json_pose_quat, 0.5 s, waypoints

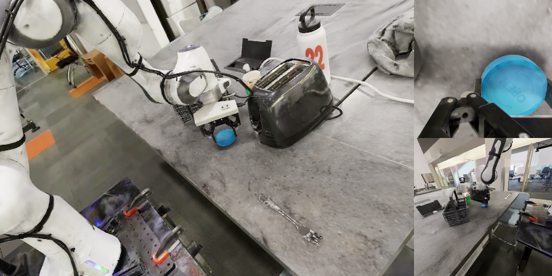R 537 72 11, -3 0 -100, -83 55 2, 72. Camera 195 -615 610, 30 75 -59, 73 -58 -36
{"arm": {"position": [0.537, 0.072, 0.011], "rotation": [0.013, 0.473, -0.881, -0.006], "gripper": 0.072}}

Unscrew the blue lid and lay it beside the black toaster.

{"arm": {"position": [0.548, 0.069, 0.009], "rotation": [0.000, 0.476, -0.879, -0.001], "gripper": 0.088}}
